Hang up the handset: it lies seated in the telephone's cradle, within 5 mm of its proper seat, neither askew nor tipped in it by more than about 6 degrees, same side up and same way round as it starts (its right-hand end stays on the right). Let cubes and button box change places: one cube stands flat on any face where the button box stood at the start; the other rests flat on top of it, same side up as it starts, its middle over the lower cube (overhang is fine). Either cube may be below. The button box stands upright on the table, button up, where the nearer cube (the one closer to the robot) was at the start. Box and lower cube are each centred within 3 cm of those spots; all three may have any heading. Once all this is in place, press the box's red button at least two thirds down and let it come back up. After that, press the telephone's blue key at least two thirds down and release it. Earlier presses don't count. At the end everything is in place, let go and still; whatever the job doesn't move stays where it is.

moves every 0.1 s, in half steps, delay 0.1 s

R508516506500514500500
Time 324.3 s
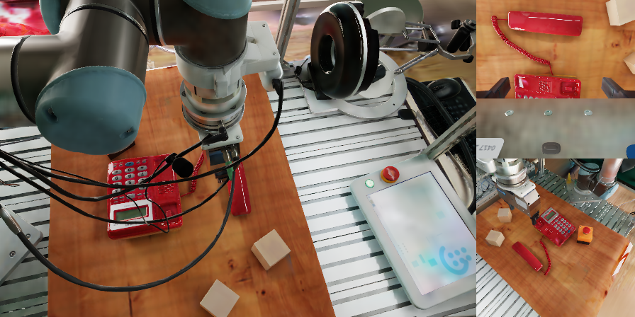C563 R502644323503600503476498597108

R514534512500528500500
R526558522500560502493
R534578530500586502493
R538588534500608504491
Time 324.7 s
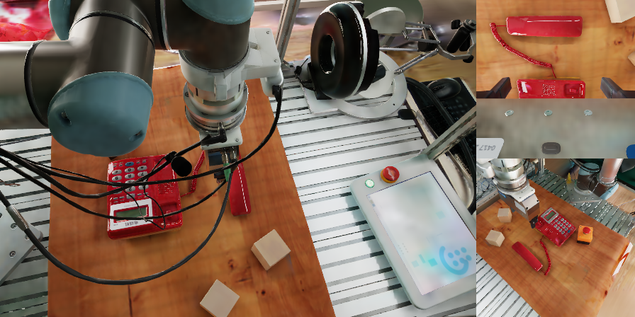C563 R503647324503600503487498599104

R538592534500620504495
R538590534500628504492
R536588534500630504495
R536588532500632504492
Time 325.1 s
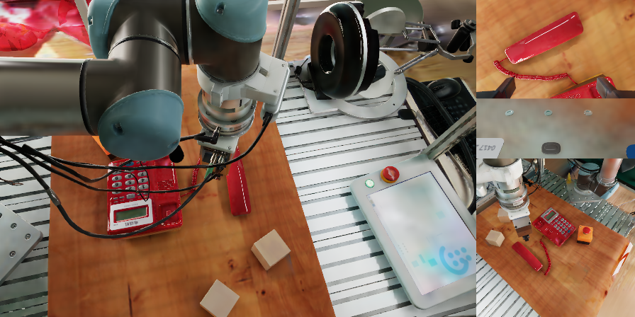C563 R508658328503600501535498594094

R536590532500634504495
R534598532500634504491
R534606532500634504494
R530622528500612504494
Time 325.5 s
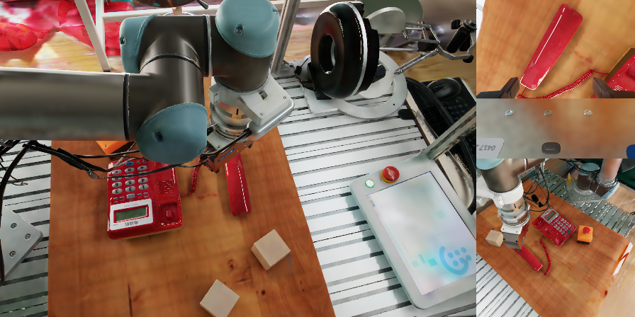C563 R512669332501600500579499561084

R526634524500592502500
R518624518500560502500
R510608512500536502500
R506576506500518500500
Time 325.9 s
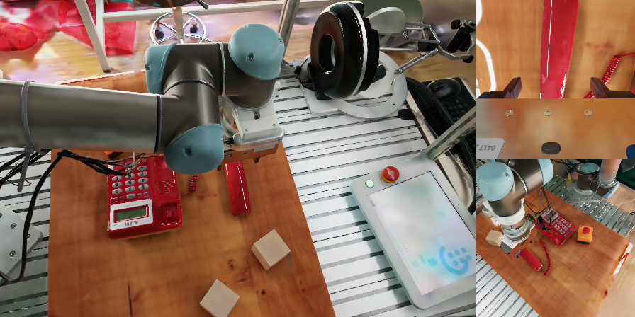C563 R516684335500600500597500524080

R502548504500510500500
R500526502
R500512502
R500506500
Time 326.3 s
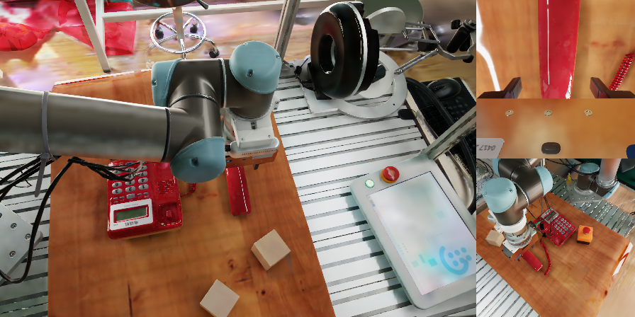C563 R516691335500600500598500519080

hold
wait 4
R500506500
R500512498
R500518496
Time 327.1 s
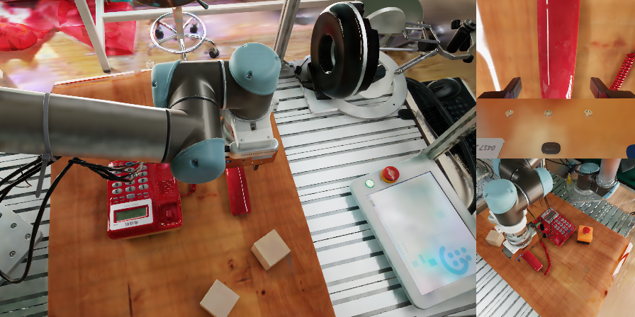C563 R516691335500600500598500518080

R500524496
R500526496
R500528496
R500534498
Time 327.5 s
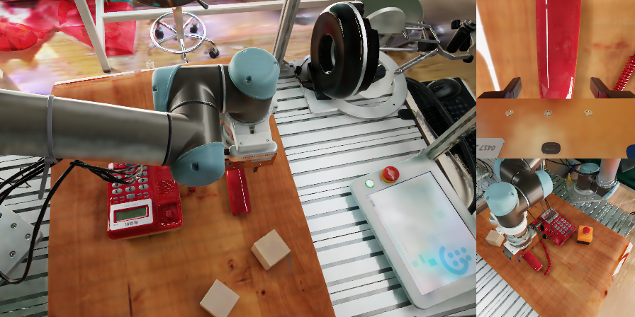C563 R516694335500600500598500518080

R500540498
R500532498500500500479
R500524498500500500479
R500514500500500500487
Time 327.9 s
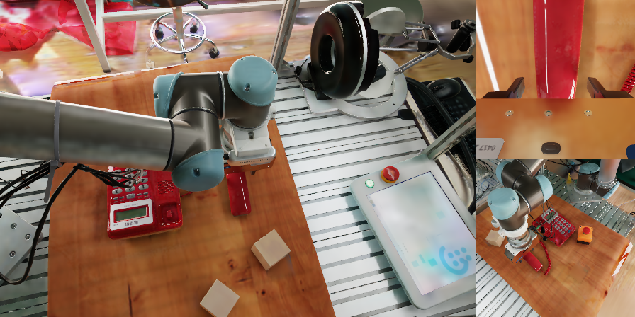C563 R516698335500600500598500518067

R500506500
hold
hold
hold
